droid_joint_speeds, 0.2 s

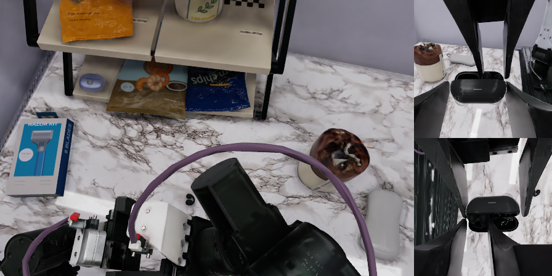R joints 51 96 102 -68 -31 -38, 179 28 244, -16 64 -75, 99 14 -9, 26. L joints -30 69 13 79 47 -17, 191 48 228, 19 -95 25, -98 -20 0, 69. Camera 156 -5 777, 38 10 -92, 25 -97 0

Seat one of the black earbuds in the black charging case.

[0.00, 0.00, -0.01, 0.01, 0.00, 0.00, 0.80, 0.00, 0.00, 0.00, 0.00, 0.00, 0.00, 0.73]
